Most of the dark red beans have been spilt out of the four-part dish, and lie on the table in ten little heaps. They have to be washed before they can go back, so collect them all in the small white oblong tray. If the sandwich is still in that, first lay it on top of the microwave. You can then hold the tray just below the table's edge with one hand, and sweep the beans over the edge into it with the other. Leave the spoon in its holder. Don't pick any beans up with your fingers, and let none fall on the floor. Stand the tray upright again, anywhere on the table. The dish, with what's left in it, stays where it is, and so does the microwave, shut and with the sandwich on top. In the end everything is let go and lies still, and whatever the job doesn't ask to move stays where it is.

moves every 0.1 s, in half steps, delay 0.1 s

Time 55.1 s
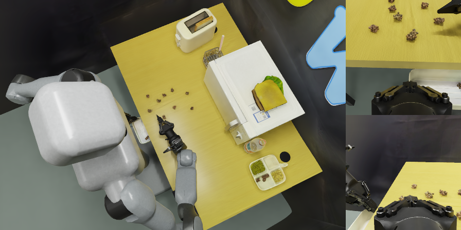C575 R472828339445526580583500556000e509763198 L445855340562574526542496409001e336738339

R528504510500504500500 L498500504
R528502510500504500500 L498500504
R528504510500504500500 L498500504
R530504511501504498500 L497500505
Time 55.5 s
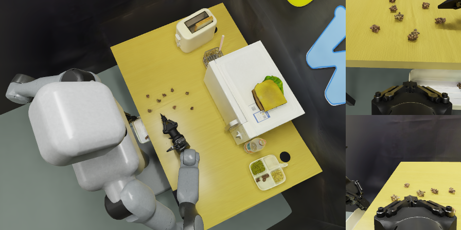C575 R478828341448525581584500554000e510763199 L444855340562574526542496409001e336738340

R528504510500504500500 L496498503
R527502512500504500500 L496498503
R517502507e510494507
R517502507500502500500e511494508 L500498504
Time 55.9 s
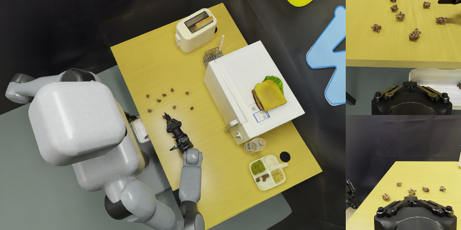C575 R484828344450525583586500552000e511763201 L444856341562574526542496409001e336737340

R521506507498504499500 L500498504
R528506510 L500498504
R528506510500504500500 L499498502
R530504511 L498498504
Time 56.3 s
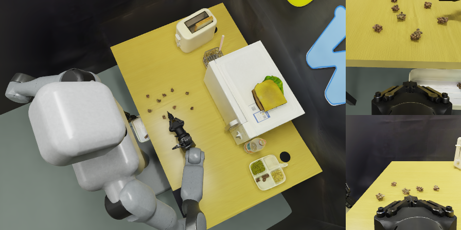C575 R489829345452525584587500550000e512762202 L443856341562574526542496409001e336737341

R527504510500504500500 L498500504
R530502511 L500500504
R530504511500504500500 L498500504
R519502508
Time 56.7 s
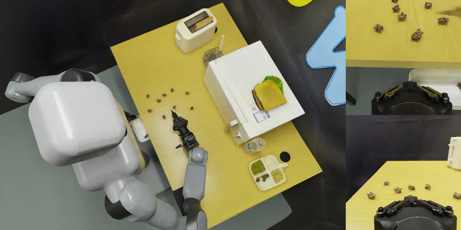C575 R494830347454525585588500548000e513763204 L443855342562574526542496409001e336737341

R516502508498504499500 L498500504
R522504509
R528502510500504500500 L498500504
R530504511 L498500504
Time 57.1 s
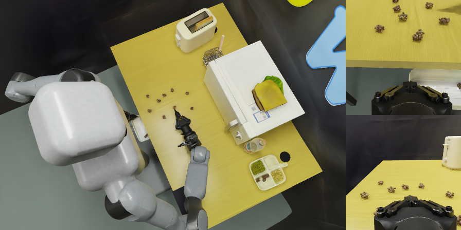C575 R498830348456526586589500546000e514763205 L443855342562574526542496409001e336737341

R528504510500504500500 L497500505
R529502513 L498500504
R528504510500504500500 L498500504
R530502511500506500500 L496500503
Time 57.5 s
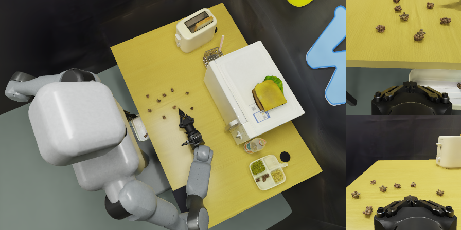C575 R503830350458526587590500544000e514763207 L443855343562574526542496409001e336737342

R528504510 L495500504
R528504510500504500500 L498500504
R530504511 L498500504
R527504512500504500500 L498500504
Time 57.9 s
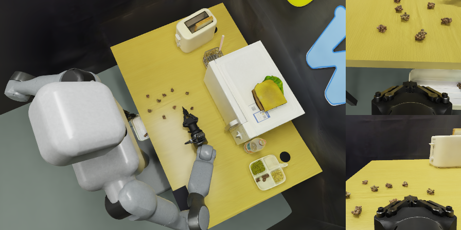C575 R510831352460526588591500541000e515764210 L443855344562574526542496409001e335736342

R529502513 L497500505
R527502512500504500500 L498500504
R530502511500506500500 L498500504
R528504510 L498500504
